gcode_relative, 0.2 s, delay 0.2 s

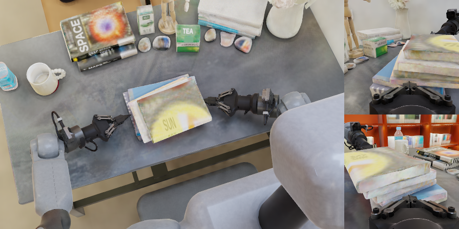R 438 -50 51, 45 84 -31, 88 -48 0, 0. L 461 196 57, 22 -93 -30, -97 -23 -1, 0. Camera -8 200 1397, 30 -10 -95, -31 -95 0

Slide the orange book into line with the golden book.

T1 G91 G1 X-4.3 Y0.8 Z0.0 A-0.1 B0.0 C-0.1 S0.0
T2 G91 G1 X1.2 Y-4.6 Z0.3
